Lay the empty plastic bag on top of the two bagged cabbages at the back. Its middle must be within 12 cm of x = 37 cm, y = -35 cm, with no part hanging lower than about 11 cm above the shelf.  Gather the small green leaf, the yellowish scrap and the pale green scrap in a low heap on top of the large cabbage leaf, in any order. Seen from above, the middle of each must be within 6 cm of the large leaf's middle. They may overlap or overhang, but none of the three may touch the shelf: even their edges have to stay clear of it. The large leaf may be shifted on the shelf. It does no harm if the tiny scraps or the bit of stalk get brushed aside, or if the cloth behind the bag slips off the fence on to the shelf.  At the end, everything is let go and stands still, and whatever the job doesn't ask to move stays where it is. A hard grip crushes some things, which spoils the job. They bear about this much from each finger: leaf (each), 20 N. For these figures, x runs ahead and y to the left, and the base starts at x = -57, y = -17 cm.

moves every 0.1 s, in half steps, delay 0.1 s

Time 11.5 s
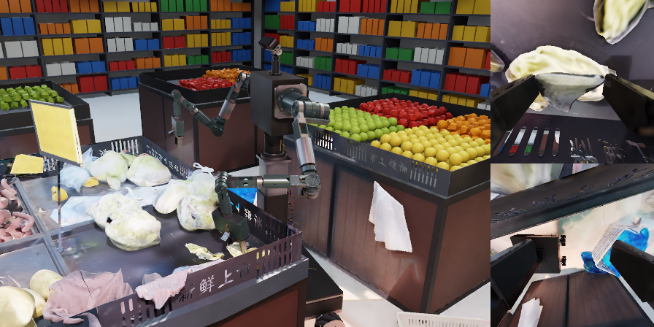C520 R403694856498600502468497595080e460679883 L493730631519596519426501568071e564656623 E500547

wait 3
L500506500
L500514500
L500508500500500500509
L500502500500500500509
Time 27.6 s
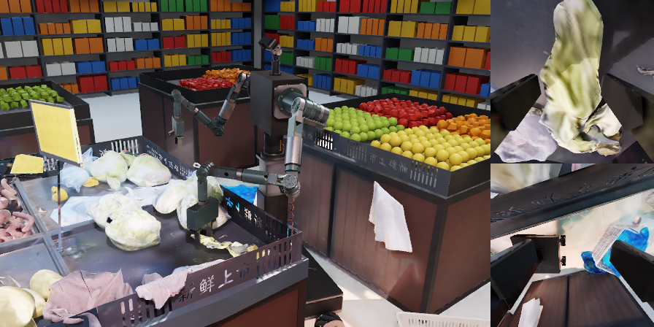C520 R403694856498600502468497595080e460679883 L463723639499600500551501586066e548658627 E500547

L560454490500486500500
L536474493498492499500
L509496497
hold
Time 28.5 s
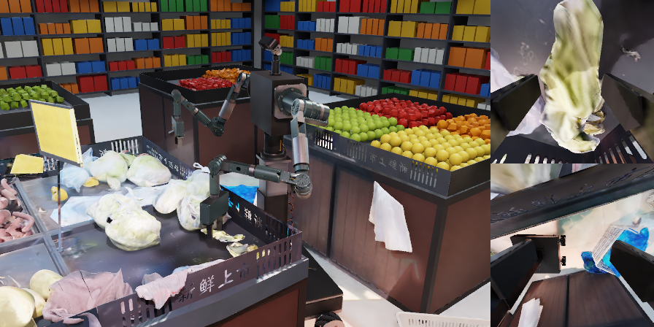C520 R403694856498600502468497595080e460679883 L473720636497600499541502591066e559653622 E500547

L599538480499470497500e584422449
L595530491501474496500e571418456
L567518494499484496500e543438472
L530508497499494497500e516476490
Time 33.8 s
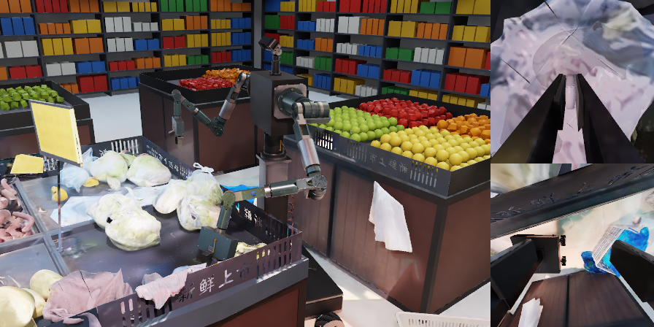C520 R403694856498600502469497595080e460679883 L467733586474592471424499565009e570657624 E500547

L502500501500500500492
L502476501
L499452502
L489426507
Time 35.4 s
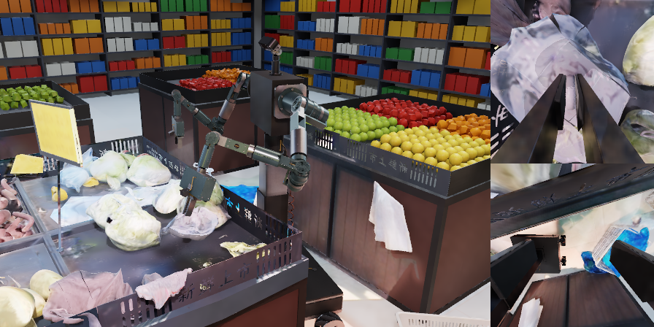C520 R403694856498600502468497595080e460679883 L445676606466591478444500583009e548640616 E500547

L443428547499514502492
L441428546499514502492
L438428547499516504492
L466460527499510504492
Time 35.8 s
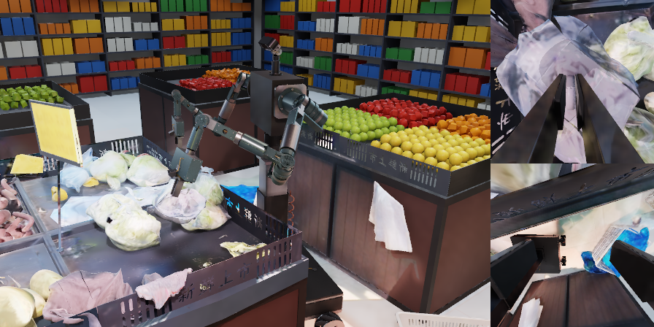C520 R403694856498600502468497595080e460679883 L432660617462591481454499589009e536635618 E500547

L491488508
hold
hold
hold
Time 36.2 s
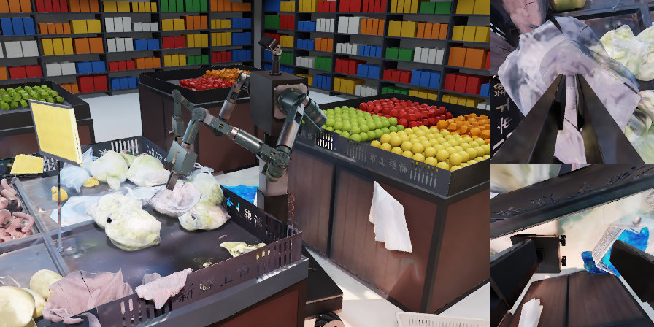C520 R403694856498600502468497595080e460679883 L431660617462591482455499589009e533634619 E500547

hold
L490504505503502499492e492500504
L464514520504506499492e475500513
L435528540506514500492e454502525
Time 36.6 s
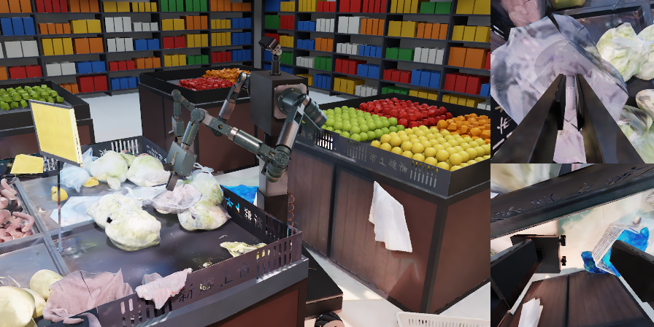C520 R403694856498600502468497595080e460679883 L428661619462591484456498590009e529634621 E500547

L409536561508520501492e436500536
L388538583508524502492e419494549
L378540597504528501492e410486561
L376536607501528503492e405476570
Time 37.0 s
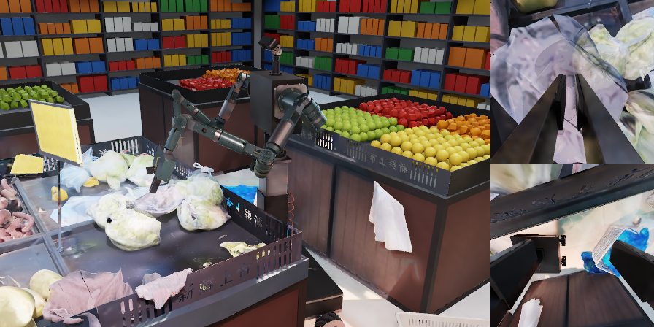C520 R403694856498600502468497595080e460679883 L406670634460591495473494596009e515632630 E500547

L382526610499528504492e410470574
L393516608494528504492e417464578
L407508596492526504492e429462574
L426502579492522504492e443462565
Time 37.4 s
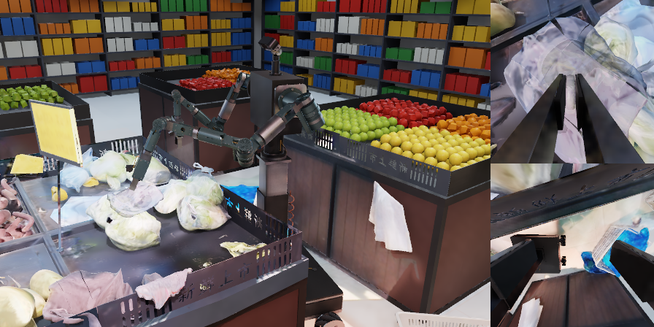C520 R403694856498600502468497595080e460679883 L382675656456590501494497600009e499626645 E500547

L446496560492514504492e460472550
L469494536494508504492e478484529
L489496513e493494508
hold
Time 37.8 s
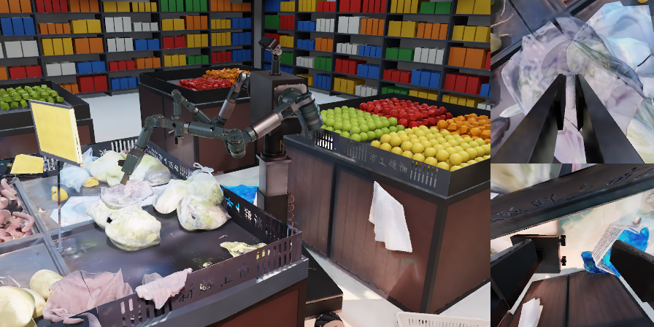C520 R403694856498600502468497595080e460679883 L374674666454589501502500600009e491622653 E500547

hold
hold
hold
L500512500
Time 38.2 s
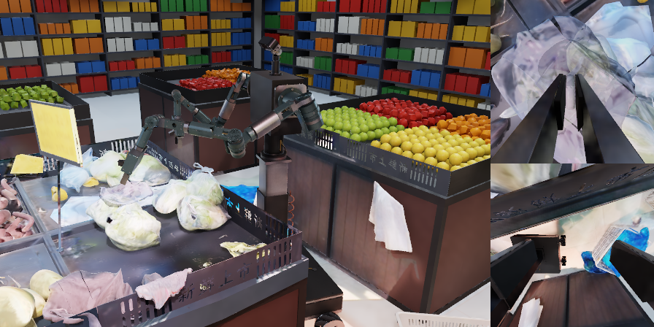C520 R403694856498600502468497595080e460679883 L374674666454589501502500600009e491622653 E500547

L500524500
L500528500
L500528500e500524513
L502528501e499526515
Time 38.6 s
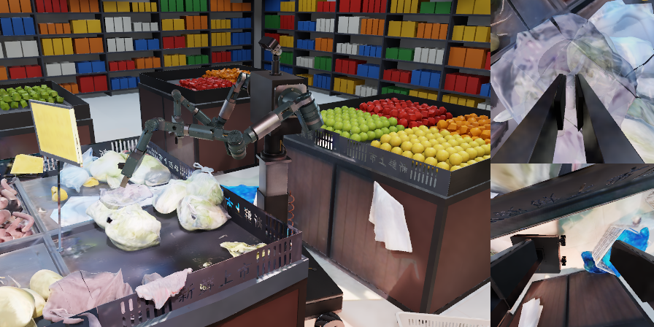C520 R403694856498600502468497595080e460679883 L374679665453588500502501600009e492624653 E500547

L501528503
L499530502
L499524502
L502512501501500498537
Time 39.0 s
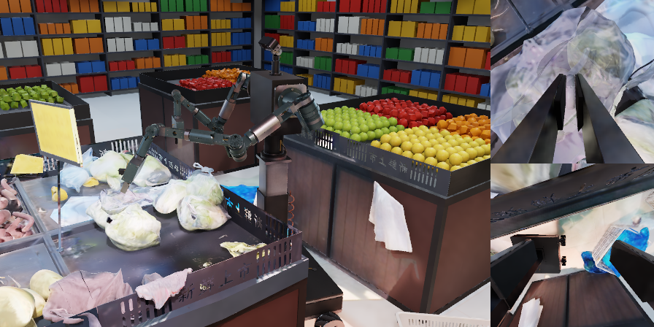C520 R403694856498600502468497595080e460679883 L374685665454589501502500600009e492628655 E500547

L502504501501500498537
L500498500500500500520
hold
hold
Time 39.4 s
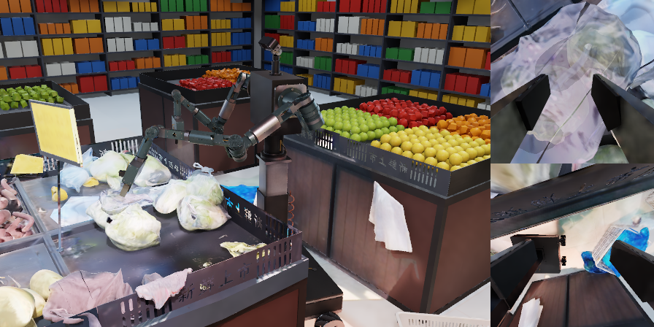C520 R403694856498600502468497595080e460679883 L374686665454589500502500600045e492628655 E500547

hold
L500470500
L500440500
L509416499
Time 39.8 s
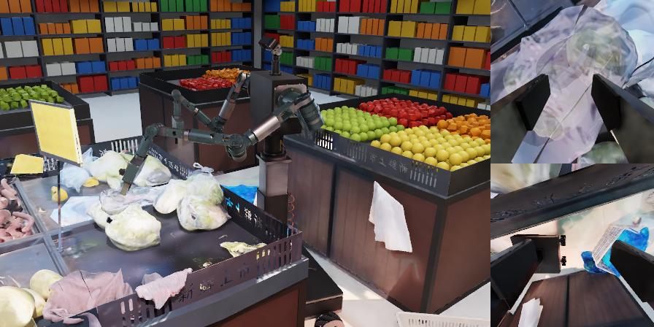C520 R403694856498600502468497595080e460679883 L375678666455589501502500600045e492626654 E500547

L521404499e507488484
L546410496e521508469
L565420500
L540456498
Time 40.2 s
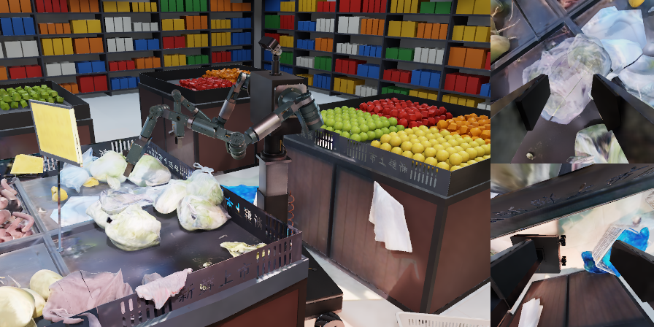C520 R403694856498600502468497595080e460679883 L384660665455589501502500600045e494625650 E500547

L508492494
hold
hold
hold
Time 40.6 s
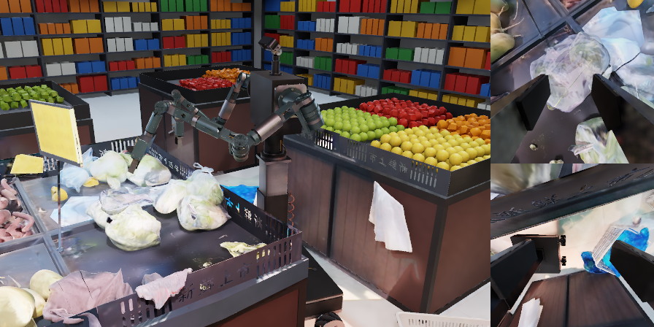C520 R403694856498600502468497595080e460679883 L385659664454589500502500600045e496625647 E500547

hold
hold
hold
hold
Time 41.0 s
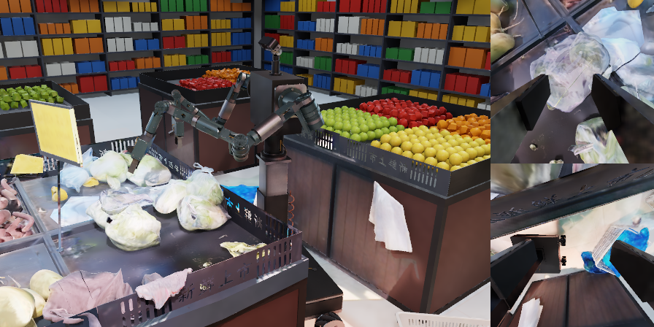C520 R403694856498600502468497595080e460679883 L385659664454589500502500600045e496625647 E500547

hold
hold
hold
hold
